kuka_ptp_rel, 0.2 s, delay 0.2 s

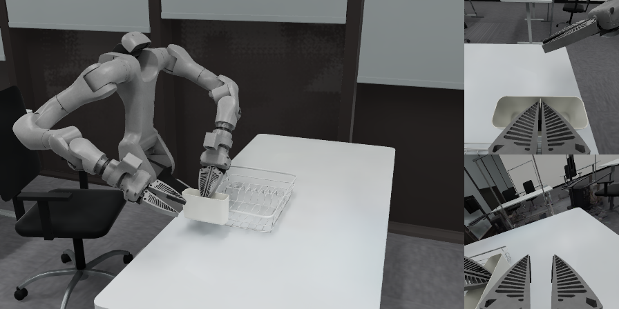R joints -139 -30 62 -125 71 -42 18, 405 -511 176, 89 12 -43, -4 -94 -33, 42. L joints 19 -3 71 -79 -40 58 -29, 426 -357 139, -1 -68 -74, -100 1 1, 2. Camera 995 -1671 813, -32 88 -34, 94 34 0

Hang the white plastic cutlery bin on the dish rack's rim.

R: GRIP(43.8)
L: PTP_REL {A1 -0.08, A2 -0.07, A3 0.01, A4 0.09, A5 -0.03, A6 -0.03, A7 -0.01}
L: GRIP(0.0)
